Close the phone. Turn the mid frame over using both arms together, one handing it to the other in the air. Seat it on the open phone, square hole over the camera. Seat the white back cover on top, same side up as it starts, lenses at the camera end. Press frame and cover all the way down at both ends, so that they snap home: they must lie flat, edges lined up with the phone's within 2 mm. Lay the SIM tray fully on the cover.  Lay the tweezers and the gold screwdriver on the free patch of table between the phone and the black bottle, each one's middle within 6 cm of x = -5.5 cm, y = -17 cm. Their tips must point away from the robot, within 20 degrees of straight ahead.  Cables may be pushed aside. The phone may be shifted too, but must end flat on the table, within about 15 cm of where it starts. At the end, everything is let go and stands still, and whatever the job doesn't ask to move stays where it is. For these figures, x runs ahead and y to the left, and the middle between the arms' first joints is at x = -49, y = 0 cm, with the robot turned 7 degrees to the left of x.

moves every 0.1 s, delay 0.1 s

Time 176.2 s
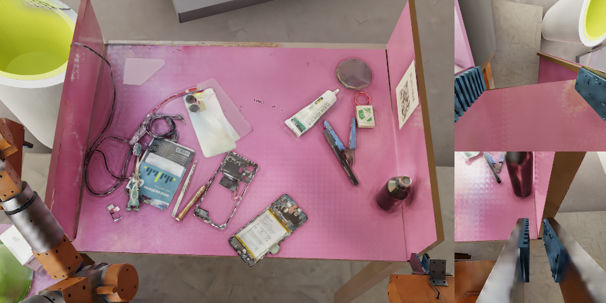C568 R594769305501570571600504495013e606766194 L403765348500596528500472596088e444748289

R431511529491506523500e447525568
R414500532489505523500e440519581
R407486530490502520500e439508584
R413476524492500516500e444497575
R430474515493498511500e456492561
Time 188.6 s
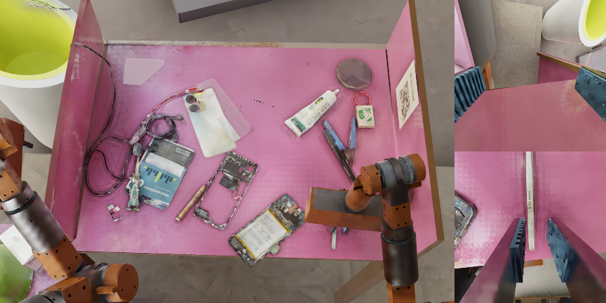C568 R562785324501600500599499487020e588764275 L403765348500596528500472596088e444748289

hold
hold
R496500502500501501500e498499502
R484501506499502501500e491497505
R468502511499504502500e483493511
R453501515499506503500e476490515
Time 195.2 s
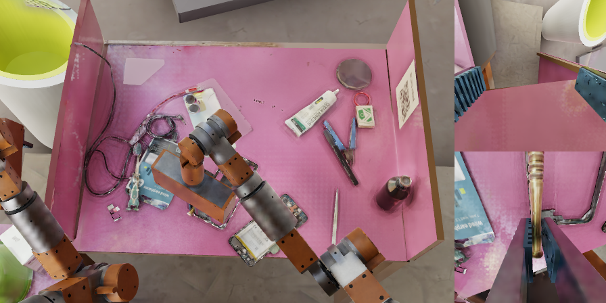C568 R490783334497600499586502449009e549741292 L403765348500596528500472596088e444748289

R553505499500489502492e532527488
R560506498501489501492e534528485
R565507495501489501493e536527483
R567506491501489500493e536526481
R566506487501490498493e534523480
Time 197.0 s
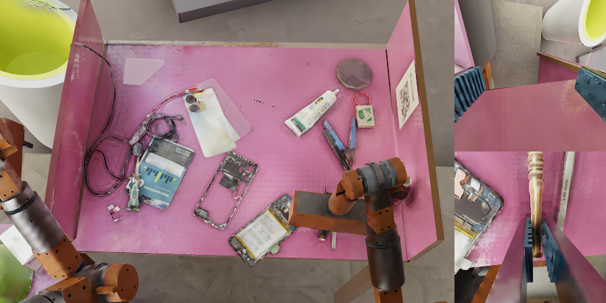C568 R554788323500600501599500486009e583765273 L403765348500596528500472596088e444748289

R500510499
R500506499
R500502499499500500514
R500501500499500500510
hold
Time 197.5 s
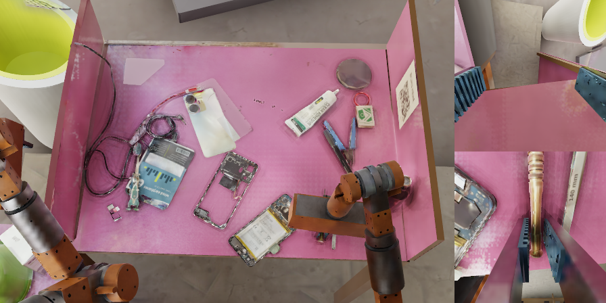C568 R554791323500600500599500486016e584766271 L403765348500596528500472596088e444748289

hold
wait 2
R500486500
R500472500
R500478502501500500540
R500489502501500500540
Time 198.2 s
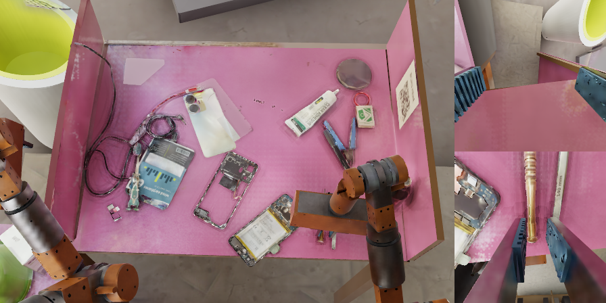C568 R554785323501600499599499486024e583764274 L403765348500596528500472596088e444748289

R500496501500500500540
R500499500500500500540
R500500500500500500535
R500500500500500500523
R500500500500500500510
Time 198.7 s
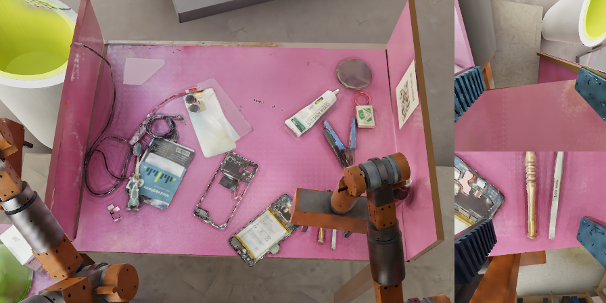C568 R554783323501600500599499486083e583763276 L403765348500596528500472596088e444748289

hold
hold
R497497501500500502500e498499501
R489488505500501509500e495496505
R481475510499501517500e491493510
R475462514499501524500e487489515
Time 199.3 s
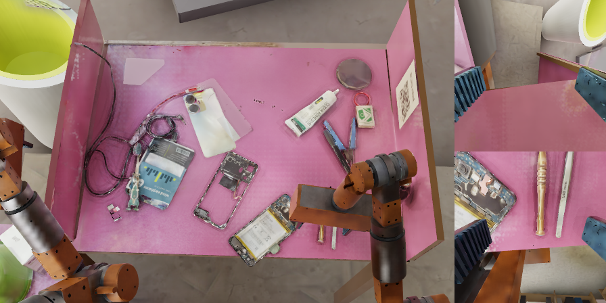C568 R551779324490600499599509486088e581762277 L403765348500596528500472596088e444748289

R472450516500501530500e485487517
R475440516502500533500e484485517
R480435515503500534500e484484517
R486432513504499534500e485483517
R494436510505498531500e486484515
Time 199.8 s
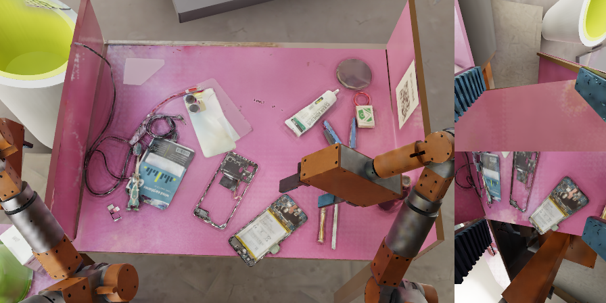C568 R538749332436577502576563488088e574755286 L403765348500596528500472596088e444748289

R499444507506499527500e488486512
R502458504505499521500e491490508
R503476502503499512500e495494505
R502491501501500504500e498497502
hold
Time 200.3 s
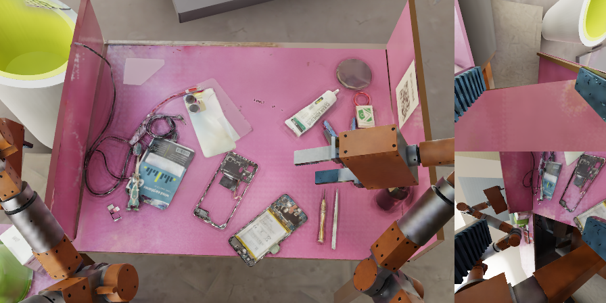C568 R538726335412547506547588496088e569749291 L403765348500596528500472596088e443748290

hold
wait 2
L503491506500503500500e498495507
L512468521501509500500e495480525
L521439535503515500500e492462543
L523418537503518502500e489447552
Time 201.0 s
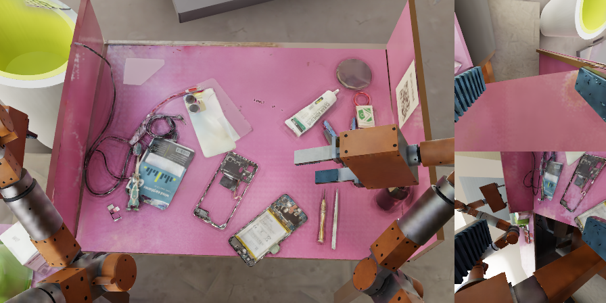C568 R538726335412547506547588497088e569749292 L407756353503596528509472596088e442742296

L519412530503518504500e488440550
L513422519502515505500e489445539
L506448509501509504500e493463523
L502479504501503502500e498485509
L500496501
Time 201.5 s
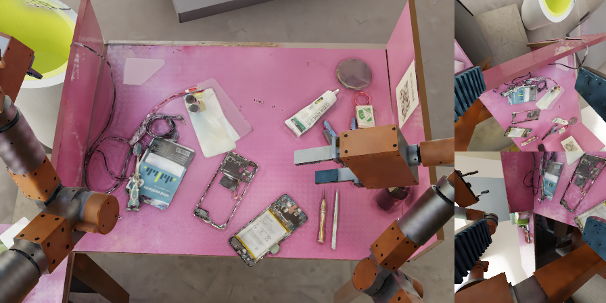C568 R538726335412547506547588497088e569749292 L415720364505595530535470589088e438718316

hold
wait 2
L504502503500503501500e500502499
L514508510500512505500e501508496
L529518516500524510500e502515492
L546529519498534513500e503522488
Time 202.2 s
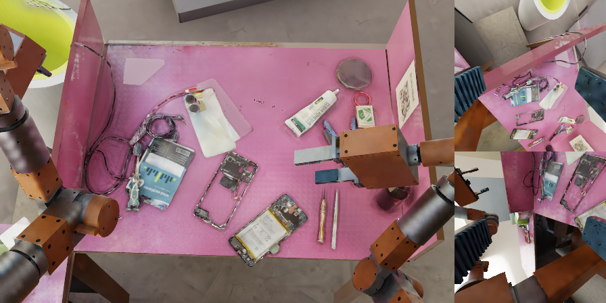C568 R538726335412547506547588497088e569749292 L420722367503595530549473583088e438720315

L562542515496541515500e504526485
L575555506495546514500e505529481
L584567492492549512500e506530478
L587576475490549510500e506529477
L583577461489546508500e507527476
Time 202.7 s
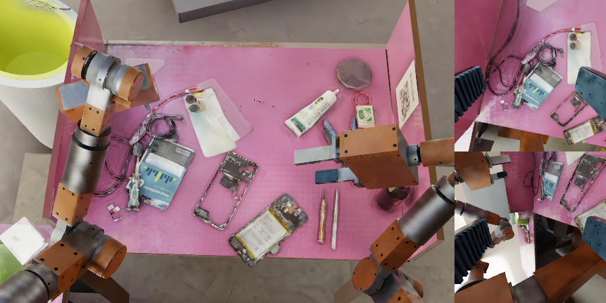C568 R538726335412547506547588497088e569749292 L459750370501598521598496517088e440734306

L572574450488541506500e507523477
L557563448488533503500e506519480
L540548456491524502500e504514484
L522528472495514501500e502509490
L508510489498505500500e501503496
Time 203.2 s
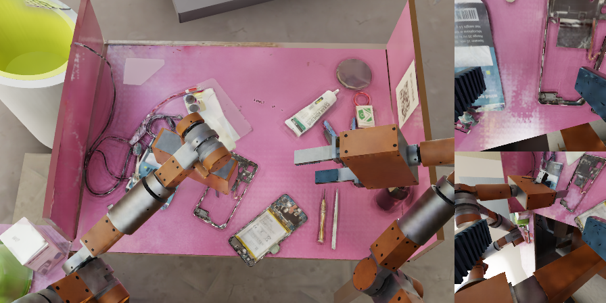C568 R538726335412547506547588497088e569749292 L490783347500600501589500455088e443745296

L501502498
hold
hold
hold
L500501500500500500460
L500502500500500500460
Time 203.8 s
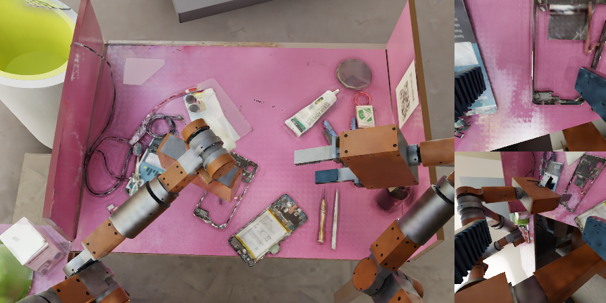C568 R538726335412547506547588497088e569749292 L491784345500600500588500453083e443745295

L500502500500500500460
L501503500500500500460
L501503500500500500468
L500502499500500501481e494498505
L500502500500500501493e494498506
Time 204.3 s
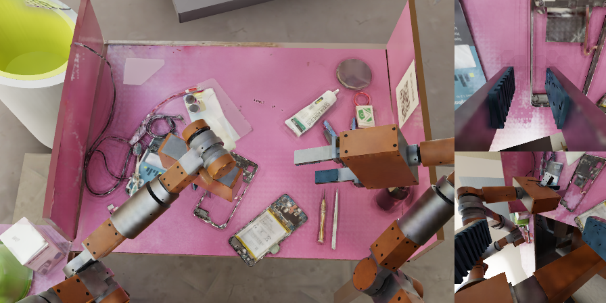C568 R538726335412547506547588497088e569749292 L492785345501600501588500453027e443746295

L499502501
L500502500
L500503500
L500503500
L499502500
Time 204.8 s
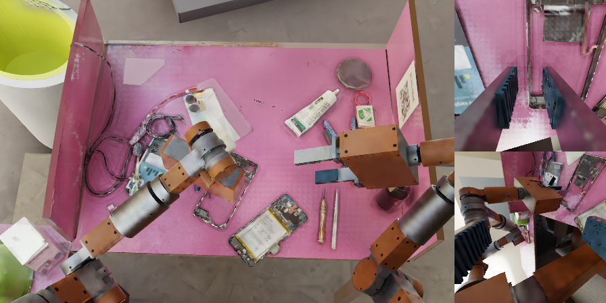C568 R538726335412547506547588497088e569749292 L492786345500600501588500452023e441745296

L499502500
L500503500e494499504
L500503500e494499504
L498503501
L500502500
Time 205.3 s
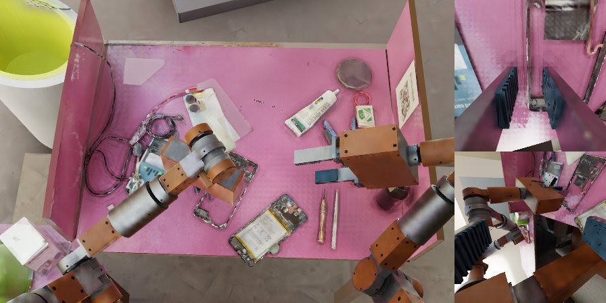C568 R538726335412547506547588497088e569749292 L492787345500600500588500452023e440745296

L500502500
L500503500
L500503500
L500502500
L500502500
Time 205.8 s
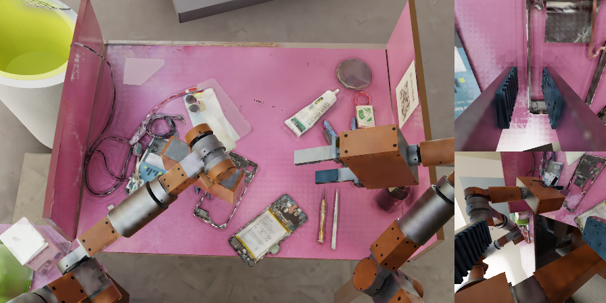C568 R538726335412547506547588497088e569749292 L492788345500600501588500452023e440745296

L500503500
L499503500
L499502500e495499503
L500503500e495499503
L499503500
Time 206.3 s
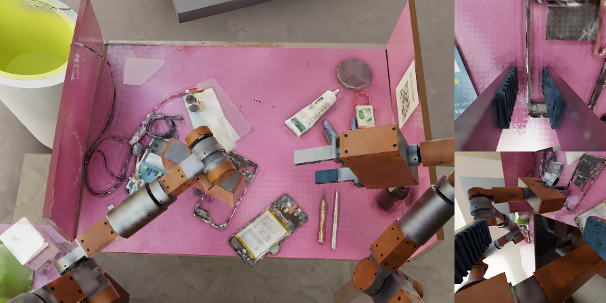C568 R538726335412547506547588497088e569749292 L492790345500600500588500452023e439746296

L500502500
L500502500
L500503500
L500503500
L500502500
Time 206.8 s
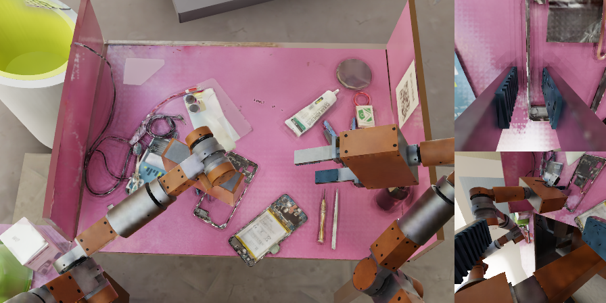C568 R538726335412547506547588497088e569749292 L492790345500600501588500452023e438746297

L500503500
L499503500
L499503500
L500502500
L500500500
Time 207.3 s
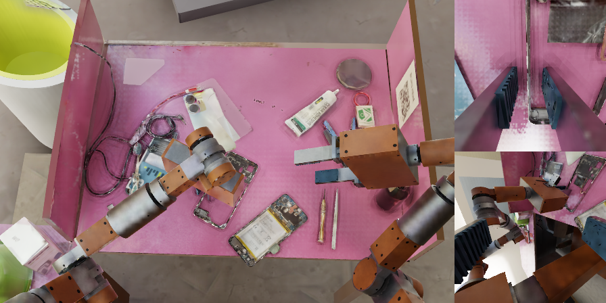C568 R538726335412547506547588497088e569749292 L492791345500600501588500452023e438746297

hold
L500500500
L500499499
L499499499
hold
L500500500500500500477
L500500500500500500477
L500500500500500500487
hold
